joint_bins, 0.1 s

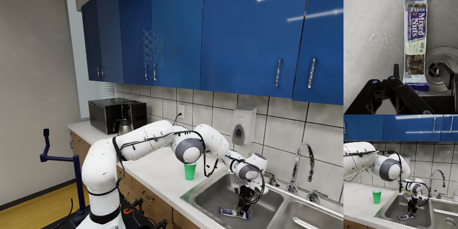R joints -29 69 7 -62 -1 121 29, 649 -275 -88, -13 17 -98, 83 56 -1, 60. Camera -239 -634 675, 67 70 -23, 72 -69 0

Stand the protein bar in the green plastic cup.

128 129 128 129 128 128 128 177
